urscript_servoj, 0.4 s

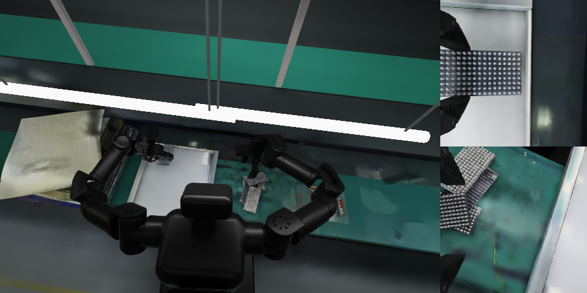R joints -67 -57 73 -116 -5 43 88, 396 -180 115, -20 17 -97, 95 28 -14, 95. L joints -46 59 -40 -93 130 70 59, 470 274 76, 22 -14 -96, -11 -99 12, 68. Camera -147 -40 1260, 52 0 -86, 5 -100 2
servoj([-1.1644, -0.9921, 1.2716, -2.0186, -0.0789, 0.7536, 1.5324]) # right
rq_move(31) # right
servoj([-0.8008, 1.0233, -0.6977, -1.6184, 2.2608, 1.2220, 1.0330]) # left
rq_move(95) # left

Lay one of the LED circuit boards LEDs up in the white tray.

servoj([-1.1988, -0.9782, 1.3400, -1.9839, 0.0023, 0.6560, 1.5957]) # right
rq_move(32) # right
servoj([-0.8404, 0.9977, -0.7357, -1.5626, 2.2300, 1.2423, 1.0819]) # left
rq_move(122) # left
